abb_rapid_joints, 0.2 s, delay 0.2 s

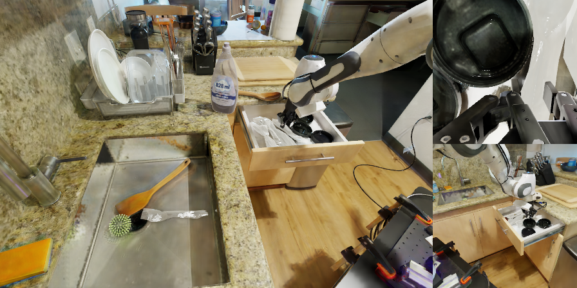R joints -9 55 -2 -86 3 147 -3, 708 -141 52, 9 -2 -100, 19 98 0, 31. Camera 262 617 680, 58 -44 -68, -59 -81 2
MoveAbsJ [-9.0,55.3,-2.4,-86.4,3.3,147.2,-3.1], vmax, fine, tool0;
g_MoveTo 31.5;

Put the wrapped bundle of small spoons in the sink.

MoveAbsJ [-9.2,55.8,-2.2,-86.7,3.4,148.2,-3.3], vmax, fine, tool0;
g_MoveTo 31.3;
